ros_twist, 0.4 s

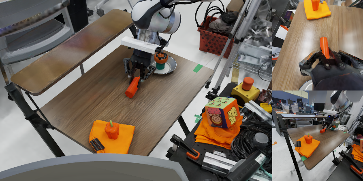R 627 8 34, -12 52 -84, 97 24 0, 33. Camera 57 712 865, 45 -56 -69, -78 -63 0

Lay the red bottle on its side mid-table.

twist: {linear: {x: -0.001, y: 0.001, z: 0.001}, angular: {x: 0.00, y: -0.01, z: 0.01}}
gripper: {position: 0.000}
